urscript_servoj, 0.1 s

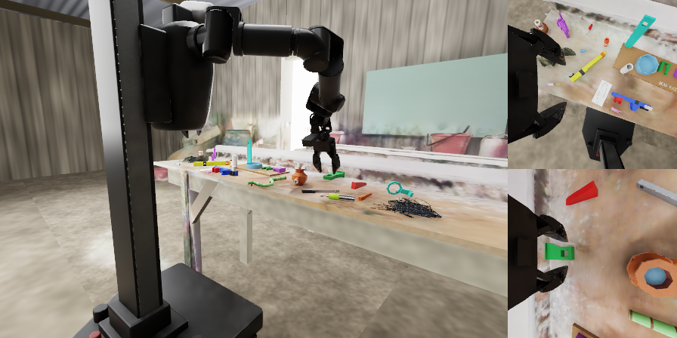R joints -86 -57 110 -79 56 -36 31, 521 -375 35, 32 -2 -95, 9 100 1, 63. L joints 4 75 -5 -143 -15 67 -82, 333 341 168, 12 -8 -99, -97 -23 -10, 92. Camera -577 -840 258, 76 62 -18, 63 -77 0
servoj([-1.5031, -0.9979, 1.9159, -1.3823, 0.9731, -0.6329, 0.5491]) # right
rq_move(81) # right
servoj([0.0652, 1.3171, -0.0793, -2.4976, -0.2680, 1.1615, -1.4380]) # left
rq_move(0) # left

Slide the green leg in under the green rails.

servoj([-1.4934, -0.9873, 1.9198, -1.3633, 0.9786, -0.6279, 0.5374]) # right
rq_move(83) # right
